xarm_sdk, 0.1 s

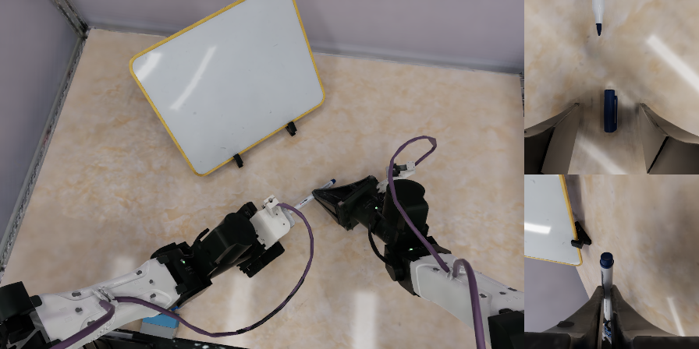R 366 -84 55, 61 60 -52, -38 -35 -86, 9. L 261 31 18, 48 -54 -69, -74 -67 0, 59. Camera 152 6 757, 32 5 -95, 13 -99 -1
right.set_servo_cartesian([366.4, -83.8, 55.3, -121.0, 0.5, -46.0])
right.set_gripper_position(81)
left.set_servo_cartesian([261.1, 31.2, 18.5, 179.8, -46.1, -47.7])
left.set_gripper_position(527)

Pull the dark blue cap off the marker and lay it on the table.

right.set_servo_cartesian([366.5, -83.7, 55.5, -121.0, 0.5, -46.0])
right.set_gripper_position(0)
left.set_servo_cartesian([258.7, 34.2, 13.8, 180.0, -44.6, -47.8])
left.set_gripper_position(160)
